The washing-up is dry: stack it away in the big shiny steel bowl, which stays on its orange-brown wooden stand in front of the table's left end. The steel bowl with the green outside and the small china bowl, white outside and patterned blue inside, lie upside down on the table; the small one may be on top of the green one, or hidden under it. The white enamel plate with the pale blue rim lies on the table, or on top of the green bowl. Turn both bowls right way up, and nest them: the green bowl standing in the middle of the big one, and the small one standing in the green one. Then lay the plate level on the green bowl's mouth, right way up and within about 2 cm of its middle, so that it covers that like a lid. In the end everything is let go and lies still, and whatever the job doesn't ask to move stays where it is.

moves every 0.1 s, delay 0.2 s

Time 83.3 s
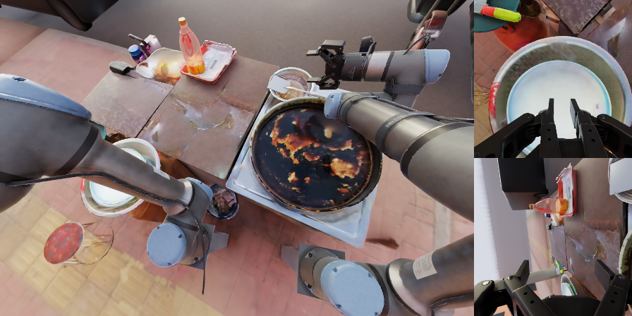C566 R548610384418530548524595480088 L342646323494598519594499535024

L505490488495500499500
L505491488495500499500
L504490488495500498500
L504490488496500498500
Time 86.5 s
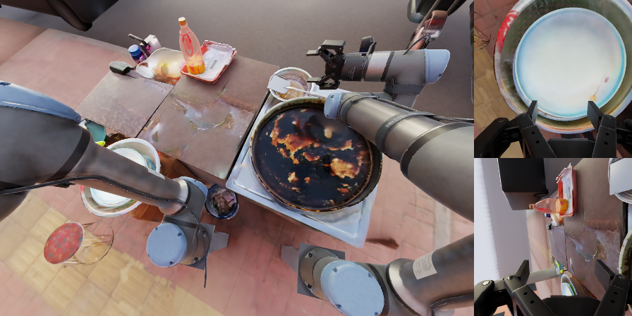C566 R548610384418530548524595480088 L346649300502600505571495570071

L498513490501487499500
L499511492501490499500
L499510492501489499500
L499512492501489499500
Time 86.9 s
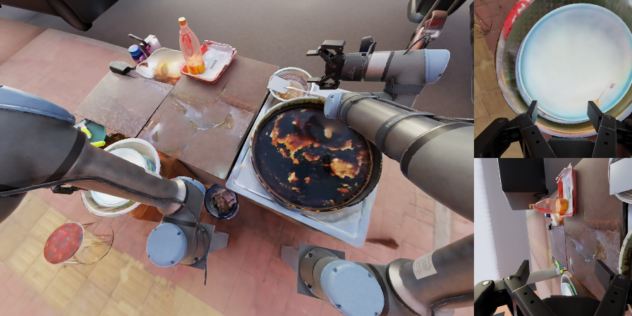C566 R548610384418530548524595480088 L346653297502600507561493579071

L499513490501487499500
L499511492501490499500
L499511492502489499500
L499511492501489499500
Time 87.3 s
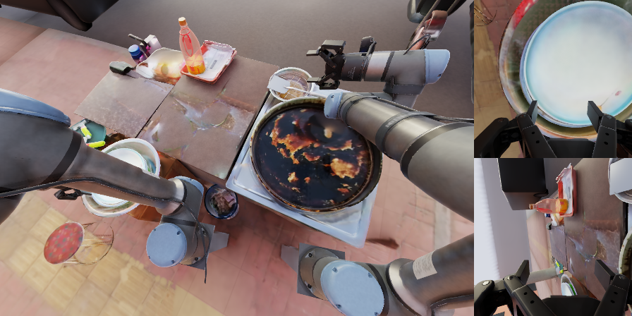C566 R548610384418530548524595480088 L346657294502600509549491587071

L499513491501488499500
L499511492501489499500
L499511492501490499500
L499510493501491499500
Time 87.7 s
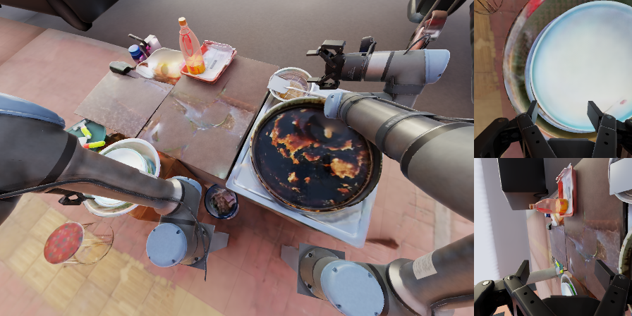C566 R548610384418530548524595480088 L345661291502599511536490593071

L499509494501492499500
L499508495501493499500
L500508495501493499500
L500508495501494499500
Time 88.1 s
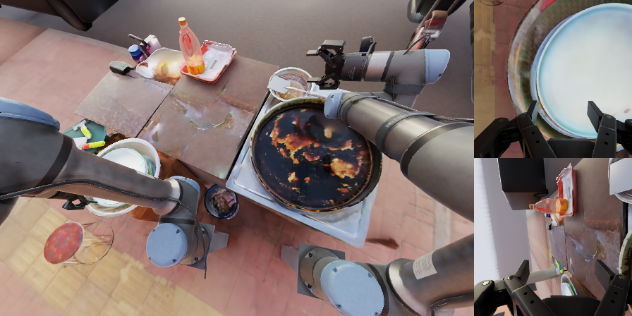C566 R548610384418530548524595480088 L345663289501599512526488596071

L500506496500495499500
L499505497500496499500
L500505497500496499500
L500505497501496500500
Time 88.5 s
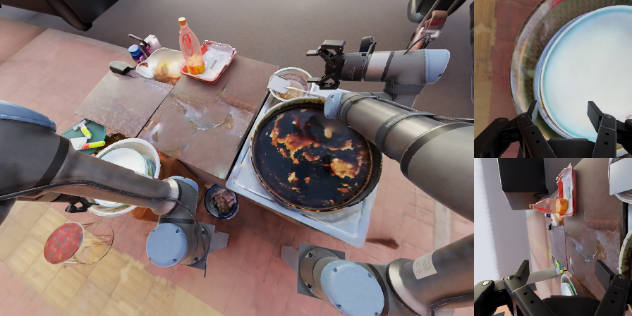C566 R548610384418530548524595480088 L345665287501599513520487597071

L500505497500496500500
L499504498500497500500
L499503498500497499500
L500504498
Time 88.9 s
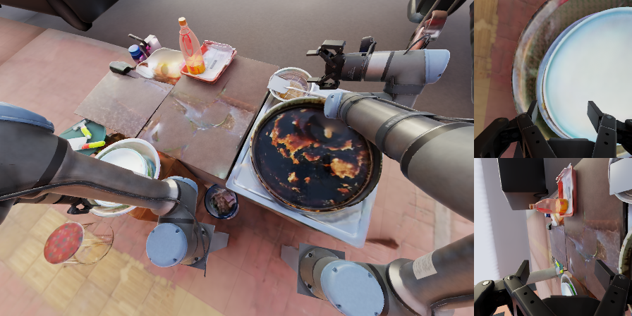C566 R548610384418530548524595480088 L345667286501599513516487598071

L500504498500497499500
L501503498
L500503498500497500500
L500503498501498500500
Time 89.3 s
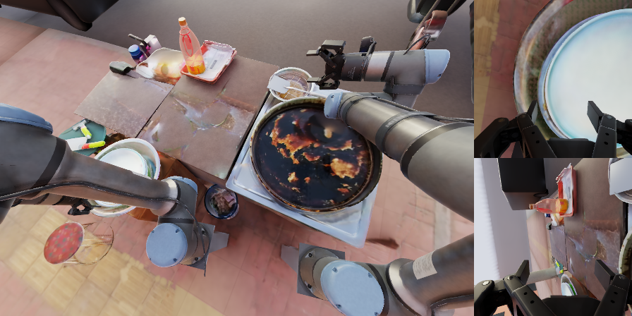C566 R548610384418530548524595480088 L344668286501599513512487598071

L500503498501497500500
L500502498
L500502498500497499500
L499502498
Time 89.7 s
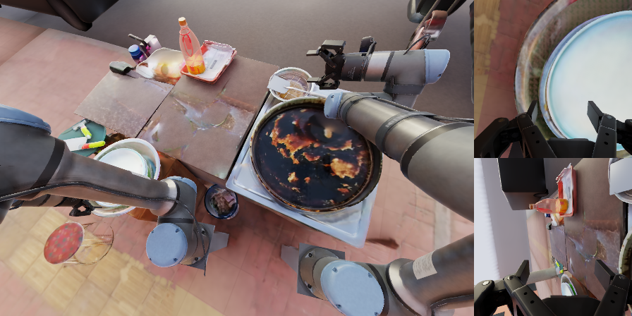C566 R548610384418530548524595480088 L344669285500599514510486598071

L500503499500497499500
L500503499
L500503499
hold
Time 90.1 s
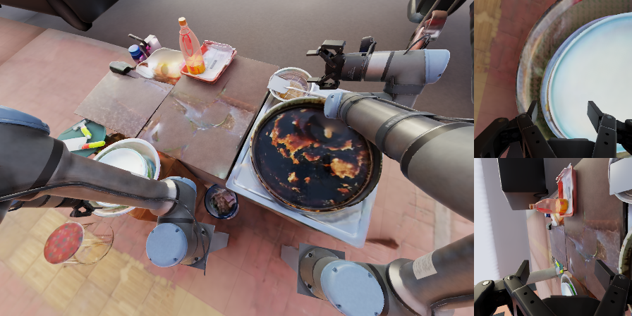C566 R548610384418530548524595480088 L344669284501599514507486599071

hold
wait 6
L500510500
L500530499
L501538499500499500500
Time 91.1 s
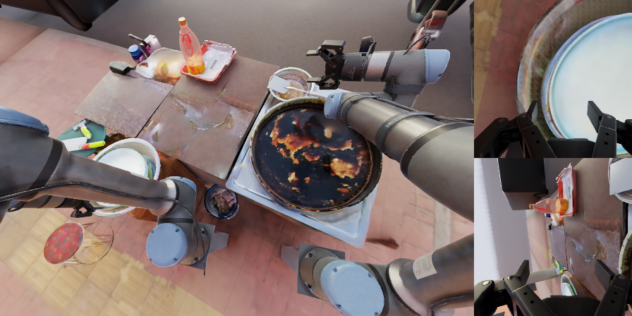C566 R548610384418530548524595480088 L344670284501599514507486599071

L501525499
L501507500
hold
hold
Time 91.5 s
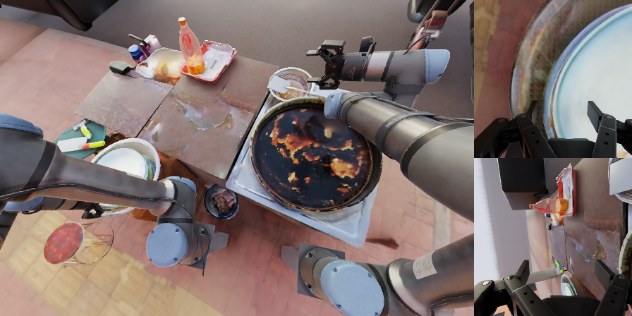C566 R548610384418530548524595480088 L345680284501599514506486599071

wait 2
L500499507
L501499519
L501499525
L501500517
L500501506
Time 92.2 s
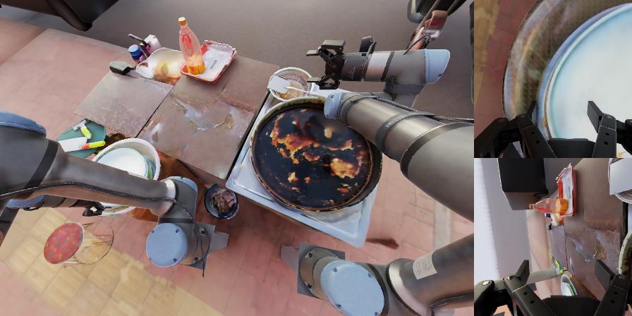C566 R548610384418530548524595480088 L345680289501599514506486599071

hold
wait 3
L499488498
L499466494
L499457492
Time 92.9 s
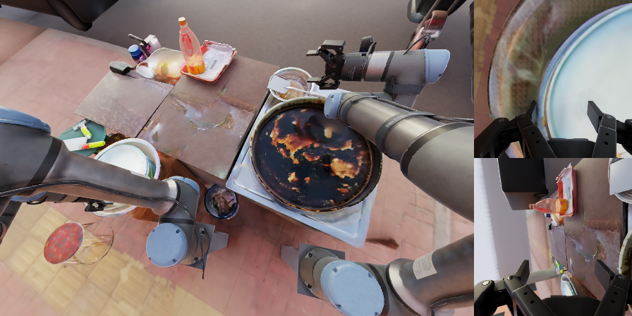C566 R548610384418530548524595480088 L345679290501599514506486599071

L499471494
L500491498
hold
hold
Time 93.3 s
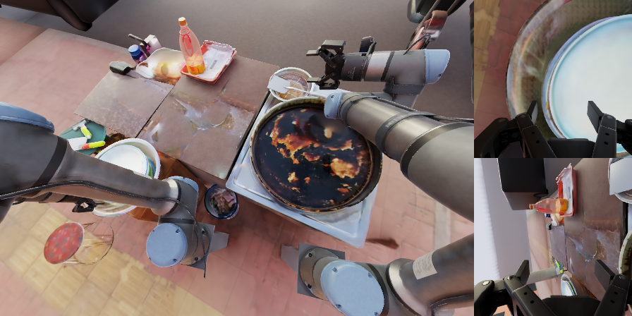C566 R548610384418530548524595480088 L345669288501599514506486599071

hold
L500493501499504500460
L500488503498507499460
L499484504497510499460
L499485505497510499467
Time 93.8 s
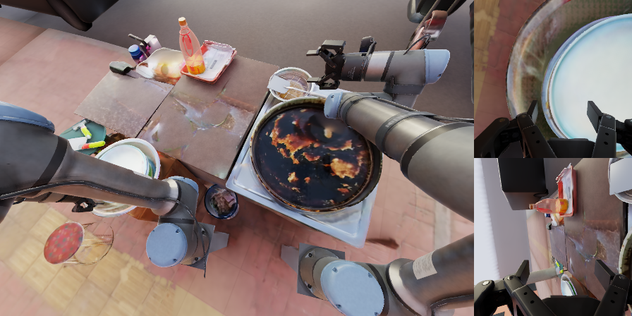C566 R548610384418530548524595480088 L345668289501599514508486599062

L499485505498511499484
L500485505498510499491
L500485504498510499500
L500486504497510499500
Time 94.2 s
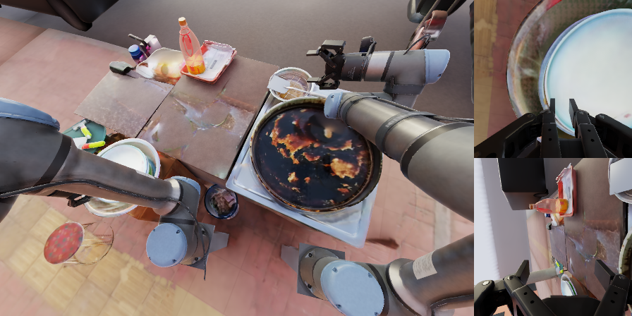C566 R548610384418530548524595480088 L345662290504599510521489597022

L499485504497510499500
L499485505498510499500
L499485505498510499500
L499486505498510499500
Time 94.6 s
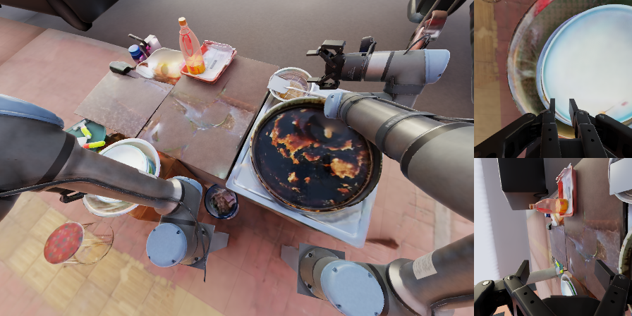C566 R548610384418530548524595480088 L344655292506600506534492594021

L500491503498507499500
L500497501499503500500
hold
hold
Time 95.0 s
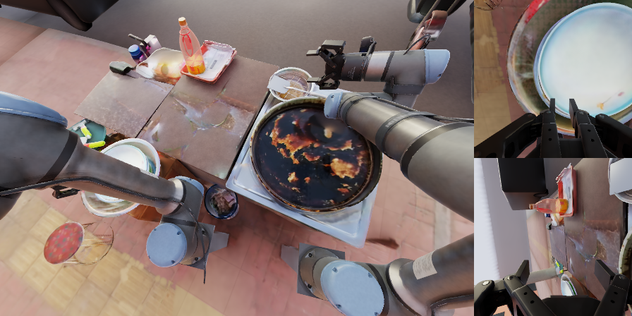C566 R548610384418530548524595480088 L344651294507600504542493590021

hold
L500500500500501500500
L500500502499504499500
L500501504498509499500
L499502507497514498500
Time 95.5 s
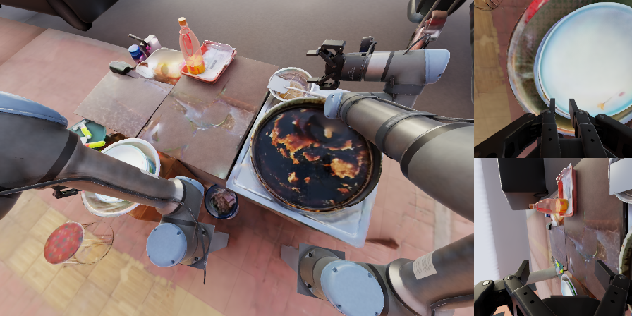C566 R548610384418530548524595480088 L344652294507600504543493590021

L499503509497519498500
L499504512496523497500
L500505515495527496500
L499505517494531495500
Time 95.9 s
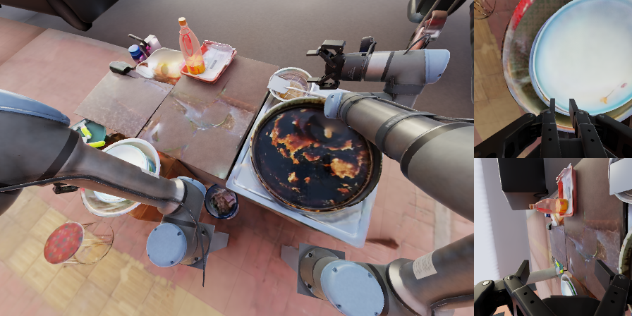C566 R548610384418530548524595480088 L344652297510599498562496578021

L499506520494534494500
L500506522494536493500
L501507524494538492500
L501507525493541491500
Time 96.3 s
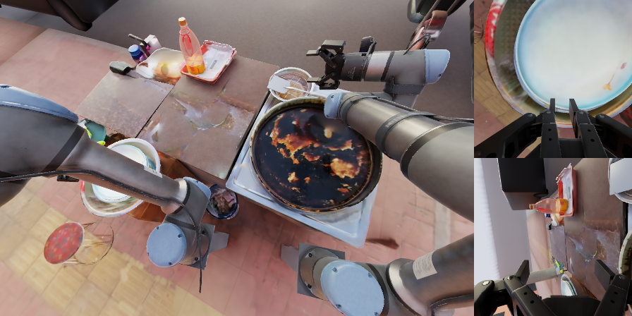C566 R548610384418530548524595480088 L344654304513598485588495547021

L501508528493543491500
L503508530492544490500
L504508532492543489500
L506509533491544487500
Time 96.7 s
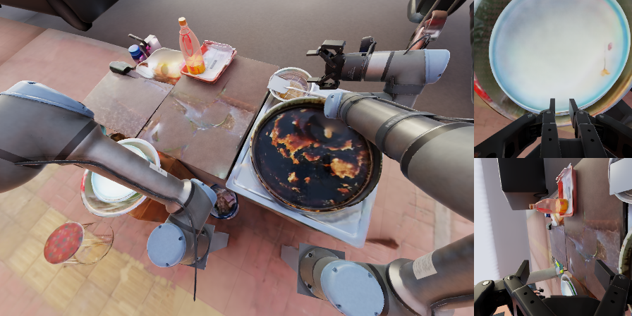C566 R548610384418530548524595480088 L344656314512594470599486496021

L506509534491543486500
L508510534490543486500
L509509534490542486500
L511509534489541486500
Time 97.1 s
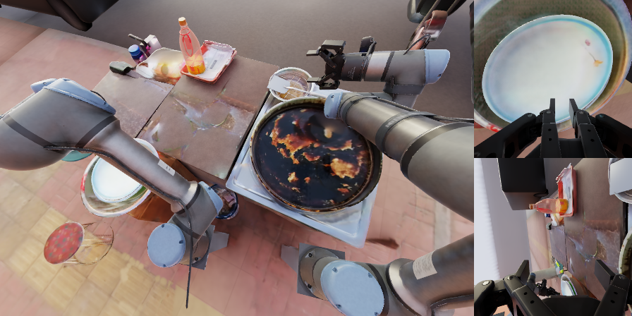C566 R548610384418530548524595480088 L347659326506588454579467448021

L511509534489539486500
L512509533489536486500
L513509532489533487500
L513508529489531488500
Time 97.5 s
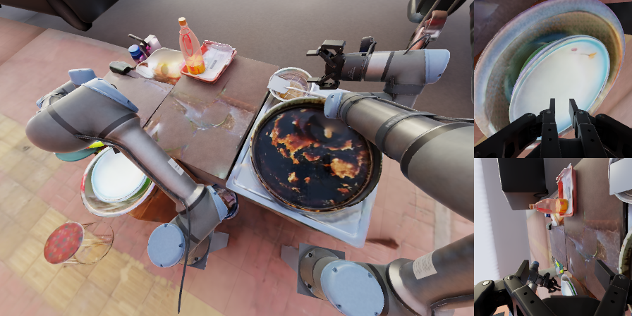C566 R548610384418530548524595480088 L351662338494581442538448423021

L513508527490528489500
L512507523491524490500
L511506520492520491500
L509505516493516493500
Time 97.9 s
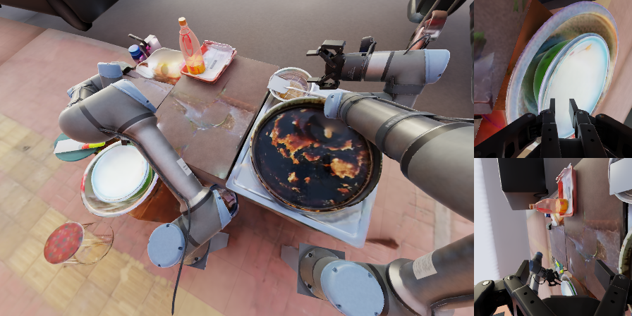C566 R548610384418530548524595480088 L356664349483575436501435424021

L506504512495512495500
L504504507497507497500
L502502503498503498500
L501502501
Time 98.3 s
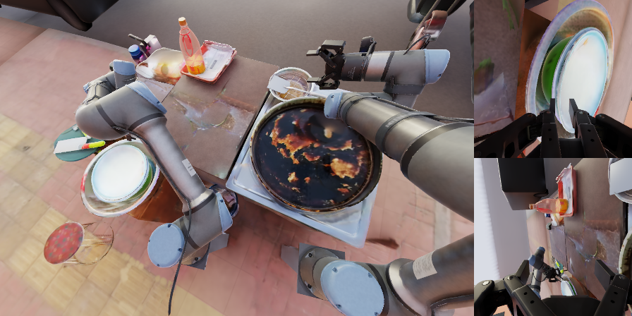C566 R548610384418530548524595480088 L358665353478572434485431429021

hold
hold
hold
hold
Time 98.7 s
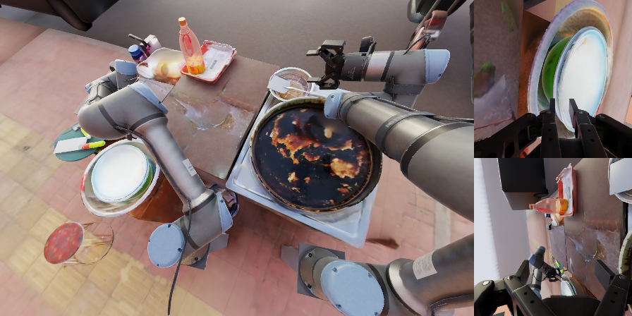C566 R548610384418530548524595480088 L358666353477571434483430431021

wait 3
L496509492
L491527476
L489532468
L492518478
L497503493
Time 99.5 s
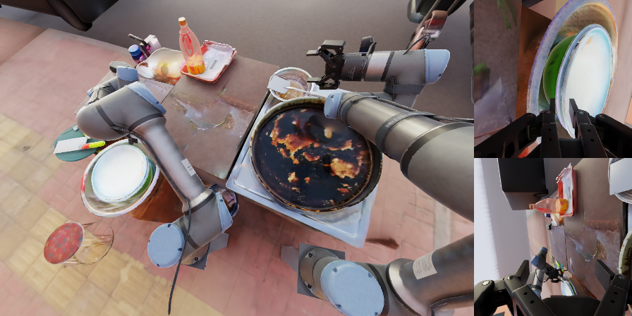C566 R548610384418530548524595480088 L356674347478571434483430431021

L499497500
L499497500
L499497500
L499498500
L499498500
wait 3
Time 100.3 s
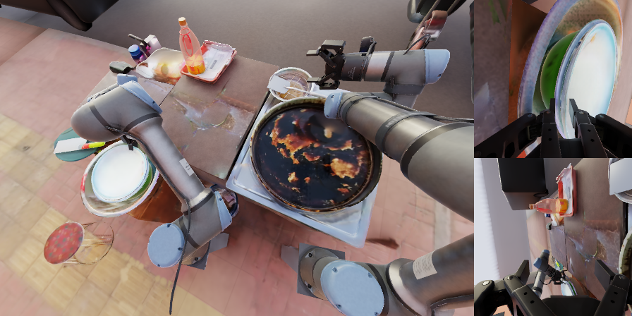C566 R548610384418530548524595480088 L356675345478571434483430431021

L500500500500500500479
L500500500500500500479
L500500500500500500480
L500500500500500500495
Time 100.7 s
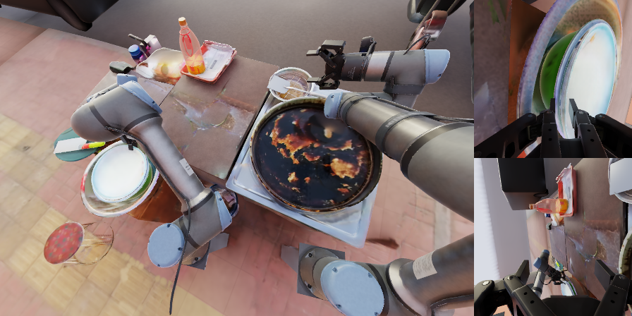C566 R548610384418530548524595480088 L356675345477571434483430431005

hold
hold
hold
hold
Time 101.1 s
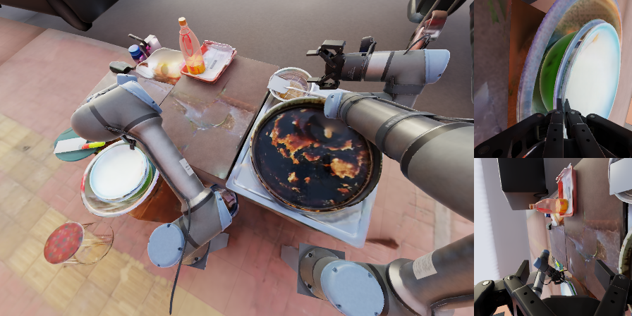C566 R548610384418530548524595480088 L356675345477571434483430431003

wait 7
L500491499498500500497
L500474496494500498497
L499466495492500497497
L499477498495500498497
L499493500
hold
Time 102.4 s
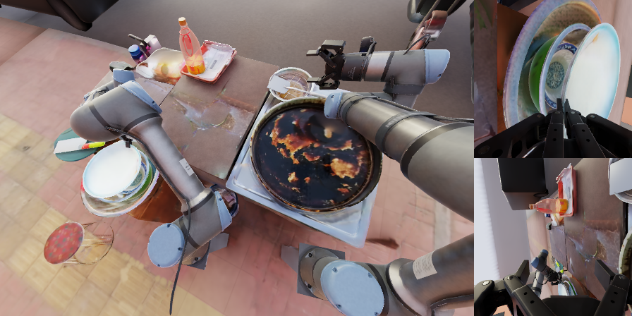C566 R548610384418530548524595480088 L355666344479567429481426436003

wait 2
L502507497502500499497
L504519492508500497497
L505524491510500497497
L503514494507500498497
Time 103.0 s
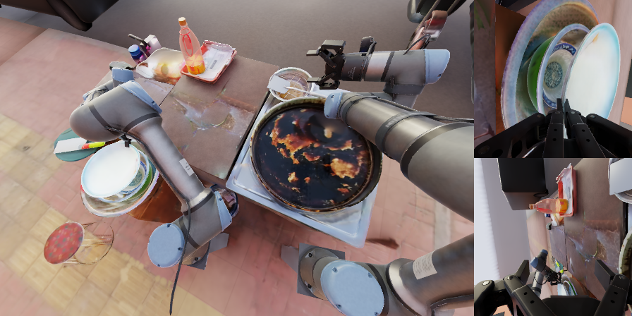C566 R548610384418530548524595480088 L356669343480570431480428433003

L501504499
hold
hold
hold
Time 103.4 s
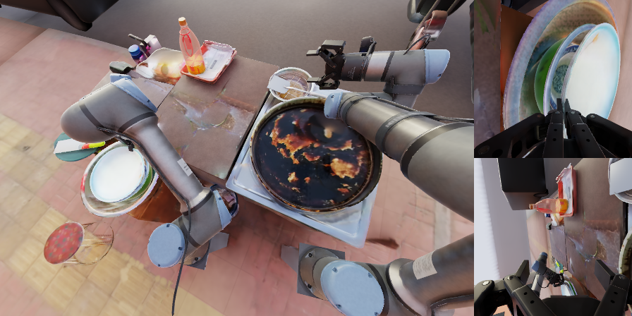C566 R548610384418530548524595480088 L356672342481574436479433429003

hold
L500500499500500500521
L500500500500500500521
L500500500500500500521
L500500500500500500509
hold
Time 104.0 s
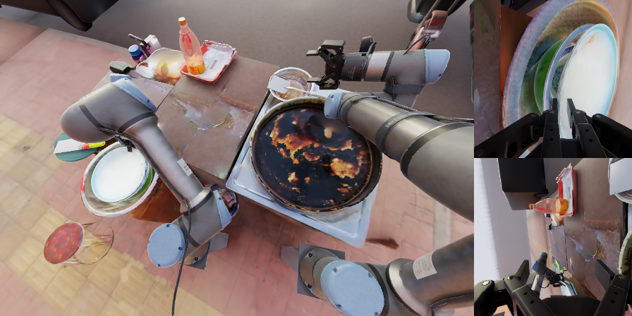C566 R548610384418530548524595480088 L357672342481574436479433429020

hold
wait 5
L499500497507500498500
L498500495513500496500
L499500496518500494500
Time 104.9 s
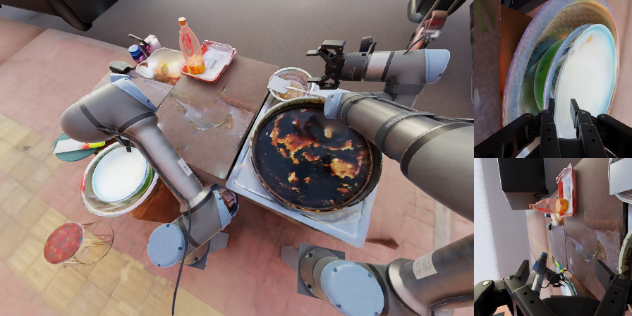C566 R548610384418530548524595480088 L357673342482575437479434428025

L500501500518500495500
L500502502518500495500
L500502502518500495500
L500503502518500495500
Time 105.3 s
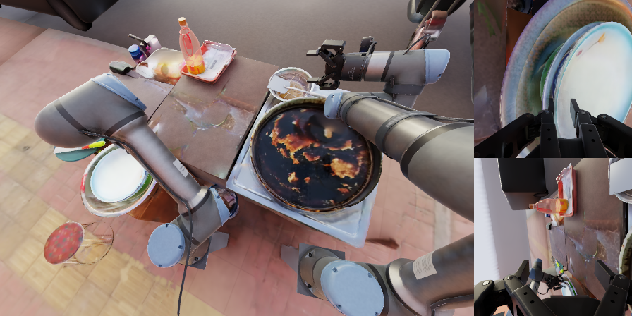C566 R548610384418530548524595480088 L356673341487589456475454415025

L501502501518500495500
L500502502518500495500
L501502502518500494500
L500503503518500495500
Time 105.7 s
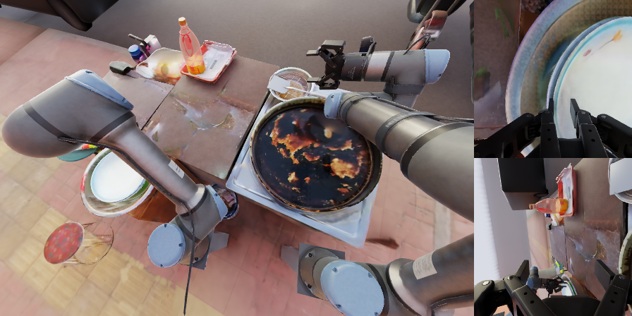C566 R548610384418530548524595480088 L357674341493597477473476407025

L501503502518500495500
L500501502511500497500
L500500502504500498500
L500494502
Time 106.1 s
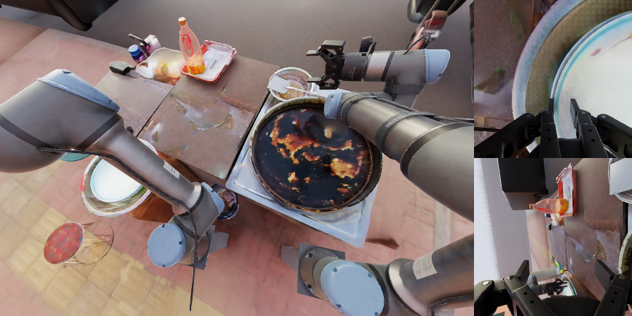C566 R548610384418530548524595480088 L357675342500600499472499404025

L501489502
L501484502
L500486502
L500493501
